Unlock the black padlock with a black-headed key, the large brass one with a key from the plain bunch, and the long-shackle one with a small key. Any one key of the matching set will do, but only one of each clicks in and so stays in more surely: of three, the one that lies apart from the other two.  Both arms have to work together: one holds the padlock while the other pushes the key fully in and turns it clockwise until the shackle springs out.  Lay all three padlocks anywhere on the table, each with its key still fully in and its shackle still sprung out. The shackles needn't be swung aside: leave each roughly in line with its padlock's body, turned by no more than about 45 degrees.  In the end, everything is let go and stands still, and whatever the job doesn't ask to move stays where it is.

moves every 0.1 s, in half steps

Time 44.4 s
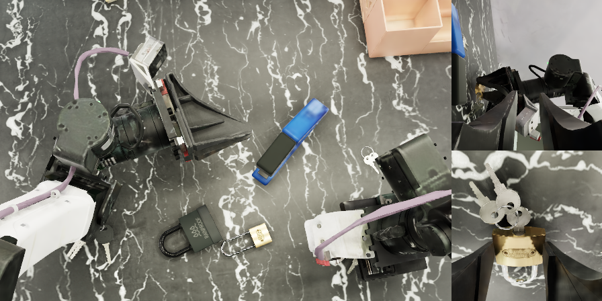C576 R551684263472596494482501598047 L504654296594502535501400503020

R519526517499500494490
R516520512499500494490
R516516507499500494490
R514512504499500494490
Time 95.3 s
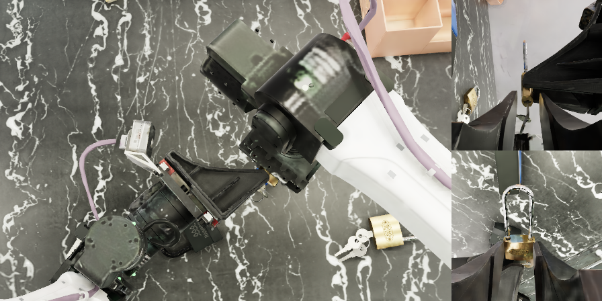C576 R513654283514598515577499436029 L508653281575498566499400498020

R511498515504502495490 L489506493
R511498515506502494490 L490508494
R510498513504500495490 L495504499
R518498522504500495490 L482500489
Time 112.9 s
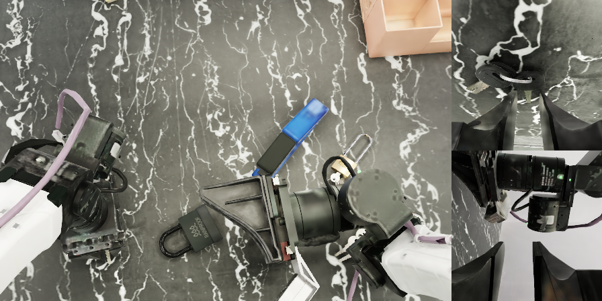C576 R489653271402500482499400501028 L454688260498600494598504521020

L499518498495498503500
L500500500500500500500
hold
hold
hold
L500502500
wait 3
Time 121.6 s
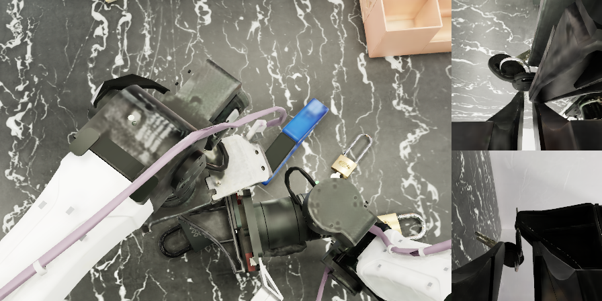C576 R479653268402502482498400501028 L473654270499600498535499406006

R486500499
R488496500
R493490500
R496490500
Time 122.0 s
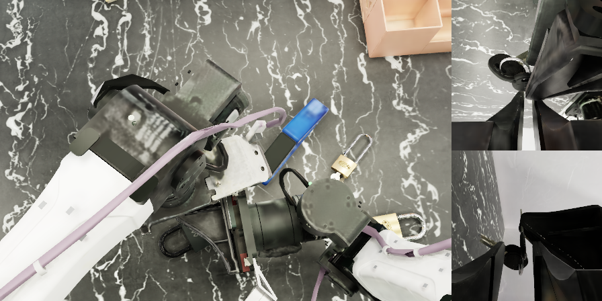C576 R478654268402503482497400502028 L473654270498600498535499406006

R495488499
R496488498502500503473
R496488498502500503473
R497490499502500503484
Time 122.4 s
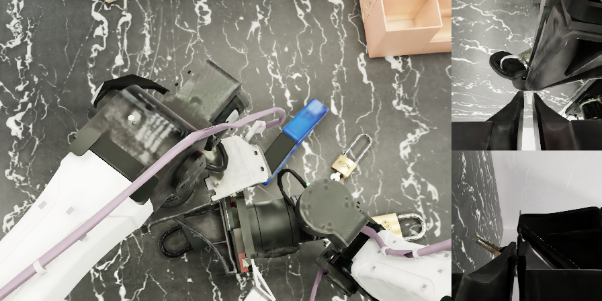C576 R477654268402502482497400501004 L473654270498600498535499406006

R500492500
R501492502
R500492500
R501492502
R501492502
R500492500
R500492500
R501492502
R501494502
R500494500
R500494500
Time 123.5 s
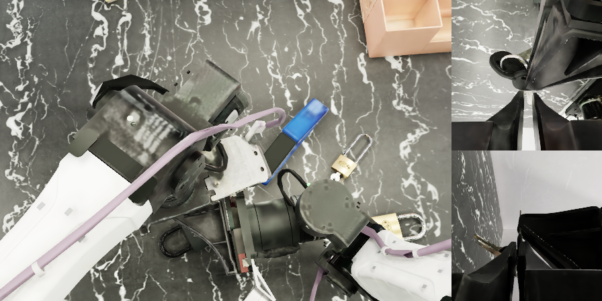C576 R477653268402502482498400501004 L473654270498600498535499406006

R500494500
R501496502
R501496502
R500496500
R500496500
R501496502
R500496500
R500496500
R500496500
R500496500
R500496500
hold
R500496500
hold
R500496500
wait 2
L503502501500500500514
L503502501500500500509
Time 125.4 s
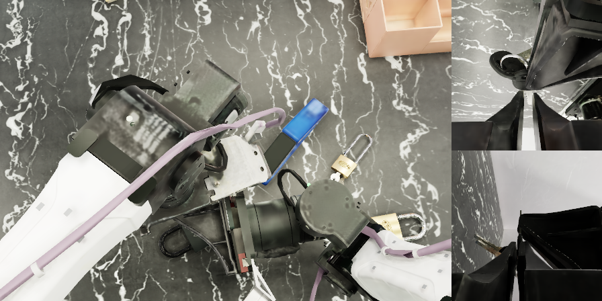C576 R477653268401502483498400502004 L473654270499600498535499406011

L503502501500500500507
R500502496
R500502496
R500502496
R522502506
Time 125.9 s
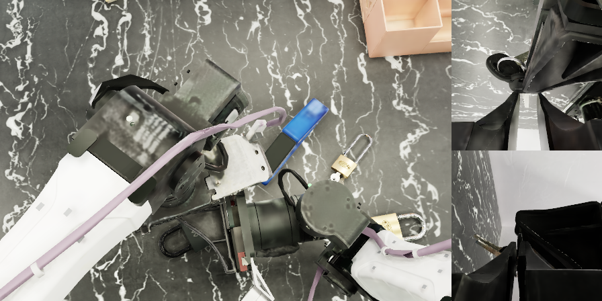C576 R477653268401501484498400501005 L473654270499600499535499406015

R544500516500500500497
R555498540500512500497
R562500563499526498497
R547516556494526494497 L495500496
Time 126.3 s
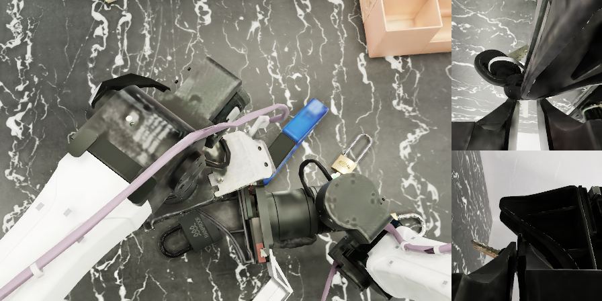C576 R483648272401498486502400498005 L475654272502600501535501406015

R542524573492538493497 L492500491496500505500
R548526595491552492497 L487502486492500507500
R545528594491550492497 L485502483492500507500
R558526616489564493497 L484502481492500509500
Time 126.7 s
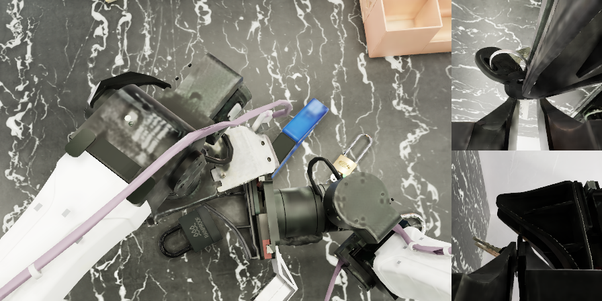C576 R484648273401498489503400497005 L476654274503600504535503406015

R570526640489576493497 L482504478489500509500
R568528636489574493497 L480504474487500510500
R564528630489570493497 L478506466484500512500
R561530624488568491497 L473508458480500514500
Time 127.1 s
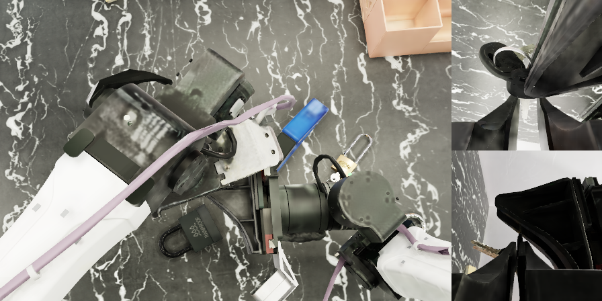C576 R486647276400497494503400497005 L477653277505599509535507406015

R577530645488582491497 L471508454478498513500
R577530645488580491497 L472508452476498514500
R577530640489578493497 L470508448476498514500
R574532635489574493497 L467510443472500516500
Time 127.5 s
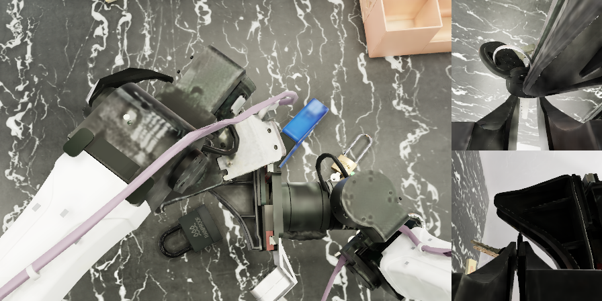C576 R487647278400497498503400497005 L478653278506599512535509407015

R571532630489572493497 L463510440471500517500
R570532628489572493497 L462512439471500517500
R569532626489570493497 L462510439471498517500
R568532625489570493497 L462510439471498517500
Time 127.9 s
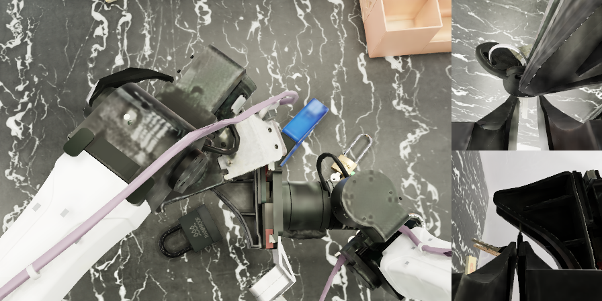C576 R487647278400497500503400497005 L478653279506599512535509407015

R588530648489584493497 L464510438471498517500
R588530648489582493497 L462510439471498517500
R586530644489582493497 L461510437471498517500
R584532641489578493497 L459512434469498518500
